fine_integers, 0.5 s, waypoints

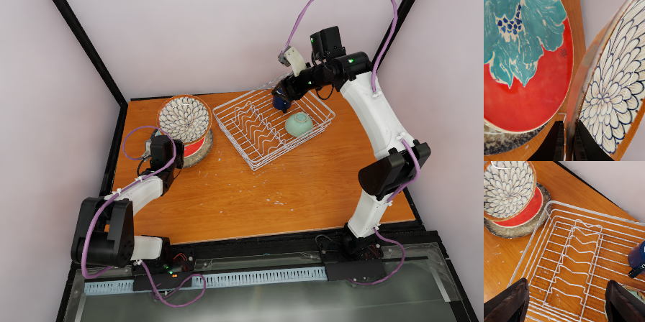R 422 -105 338, 48 57 -67, 73 -68 -7, 56. L 384 254 132, 87 -8 -48, 46 -21 86, 5. Camera -161 36 883, 52 -1 -86, -6 -100 -3
42157,-10453,33786,-23682,-9800,-10167,5602,38433,25386,13159,17710,13661,9725,490

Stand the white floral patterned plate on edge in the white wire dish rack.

40387,-6346,37186,-21057,-12339,-10813,5514,39147,20337,22159,15905,9568,12867,0
